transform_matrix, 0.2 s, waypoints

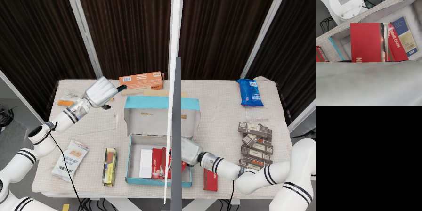R 315 -53 143, -16 23 -96, 48 87 13, 57, tips -20 83 129, -34 130 145, -31 76 88, -43 78 70, -59 76 60. L 500 203 310, 27 -41 -87, 58 -65 49, 86, tips 2 73 139, 15 144 149, 19 75 87, 34 77 76, 49 78 63. Camera -33 17 1200, 49 2 -87, 3 -100 -1
right matrix: -0.864 0.478 -0.158 0.315 0.438 0.869 0.232 -0.053 0.248 0.131 -0.960 0.143; gripper: 0.057; thumb: -0.020 0.083 0.129; index: -0.034 0.130 0.145; middle: -0.031 0.076 0.088; ring: -0.043 0.078 0.070; little: -0.059 0.076 0.060
left matrix: 0.767 0.583 0.268 0.500 0.638 -0.651 -0.410 0.203 -0.065 0.486 -0.872 0.310; gripper: 0.086; thumb: 0.002 0.073 0.139; index: 0.015 0.144 0.149; middle: 0.019 0.075 0.087; ring: 0.034 0.077 0.076; little: 0.049 0.078 0.063

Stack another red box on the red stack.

right matrix: -0.892 0.422 -0.162 0.305 0.388 0.898 0.207 -0.120 0.233 0.122 -0.965 0.142; gripper: 0.032; index: -0.034 0.129 0.145
left matrix: 0.761 0.590 0.271 0.500 0.646 -0.646 -0.407 0.203 -0.065 0.484 -0.873 0.310; gripper: 0.090; thumb: 0.002 0.073 0.138; index: 0.015 0.143 0.150
